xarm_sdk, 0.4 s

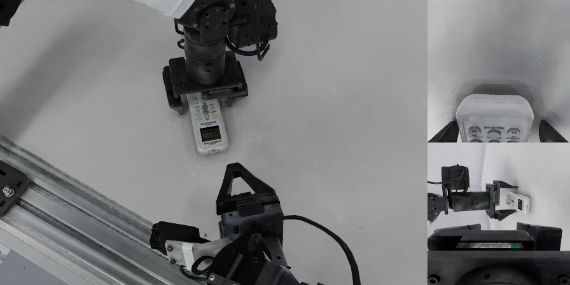R 123 6 141, 73 60 -34, -25 -23 -94, 52. L 282 144 14, -2 0 -100, 63 -77 -1, 75. Camera -101 -81 703, 42 23 -88, 49 -87 1
right.set_servo_cartesian([122.8, 6.0, 140.9, -109.7, -1.0, -50.0])
right.set_gripper_position(466)
left.set_servo_cartesian([282.1, 143.7, 13.6, -179.2, 0.6, 39.4])
left.set_gripper_position(676)

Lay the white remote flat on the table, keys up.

right.set_servo_cartesian([122.8, 6.0, 140.9, -109.7, -0.9, -49.9])
right.set_gripper_position(470)
left.set_servo_cartesian([281.4, 143.6, 90.4, -179.0, 0.7, 39.7])
left.set_gripper_position(686)
